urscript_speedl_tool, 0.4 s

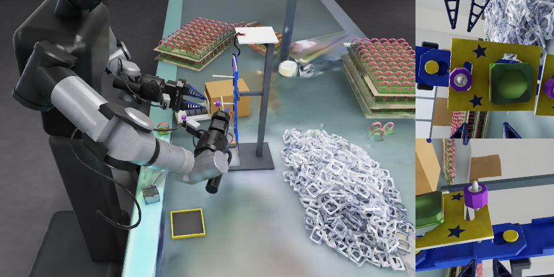R 58 699 1002, 20 1 98, 10 -99 -1, 15. L -21 719 1084, 95 18 -26, -23 96 -17, 29. Camera 962, -1 63 78, 100 1 0

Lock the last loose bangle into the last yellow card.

speedl(in_tool([0.081, 0.040, -0.072, -0.22, 0.17, 0.00]), a=5) # right
rq_move(113) # right
speedl(in_tool([-0.047, 0.042, -0.027, -0.31, -0.14, -0.08]), a=5) # left
rq_move(183) # left
